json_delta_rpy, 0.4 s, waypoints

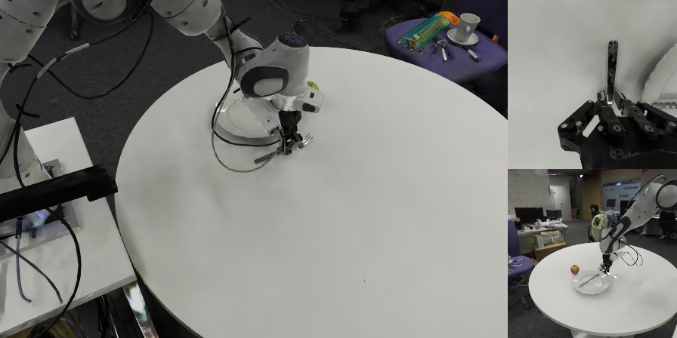R 657 -99 17, 1 -1 -100, 2 100 -1, 24. Camera 171 -817 852, 32 60 -73, 88 -47 0

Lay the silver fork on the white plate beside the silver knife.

{"arm": {"position": {"x": -0.5, "y": 2.4, "z": -0.8}, "rotation": {"roll": 0.3, "pitch": 0.5, "yaw": 0.1}, "grip": 0.00}}
